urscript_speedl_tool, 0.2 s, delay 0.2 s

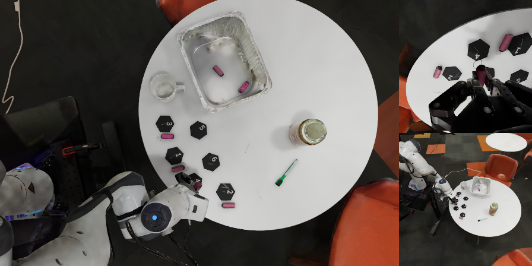R -19 1089 -82, 25 96 13, -46 0 89, 19. Camera 1207, 0 100 9, 100 0 0

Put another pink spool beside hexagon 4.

speedl(in_tool([0.060, -0.047, 0.057, 0.02, 0.03, 0.10]), a=5)
rq_move(254)
